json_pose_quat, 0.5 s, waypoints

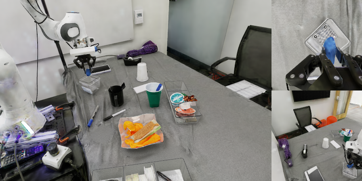R 350 250 144, 0 0 -100, -97 23 0, 28. Camera 242 -737 606, 33 76 -56, 90 -44 -6
{"arm": {"position": [0.350, 0.250, 0.144], "rotation": [0.001, 0.621, -0.784, 0.000], "gripper": 0.028}}

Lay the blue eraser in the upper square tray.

{"arm": {"position": [0.346, 0.247, 0.074], "rotation": [0.002, 0.623, -0.782, 0.000], "gripper": 0.000}}
